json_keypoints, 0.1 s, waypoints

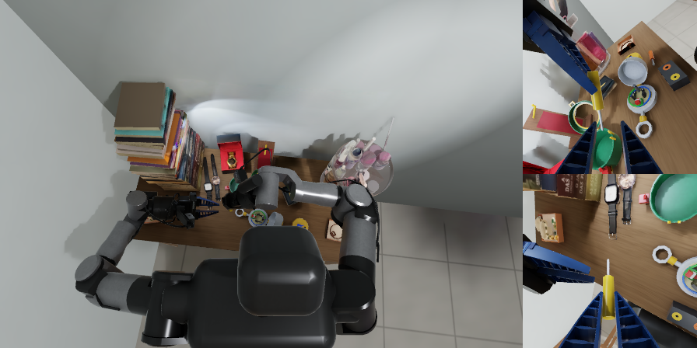R 284 118 202, -3 49 -87, 15 -86 -49, 13. L 288 176 174, 6 -96 -28, -78 13 -61, 25. Camera 70 10 1239, 32 -1 -95, 1 -100 1
{"right": {"points": [287.8, 58.2, 305.9, 281.8, 131.6, 209.7, 286.8, 103.7, 193.6]}, "left": {"points": [281.2, 290.9, 207.6, 270.4, 179.0, 159.9, 305.9, 173.0, 187.5]}}

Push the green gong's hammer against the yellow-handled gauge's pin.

{"right": {"points": [268.7, 9.3, 353.2, 270.8, 66.8, 247.5, 265.5, 49.2, 239.7]}, "left": {"points": [266.1, 252.9, 192.2, 252.7, 150.6, 126.7, 274.3, 134.3, 164.1]}}
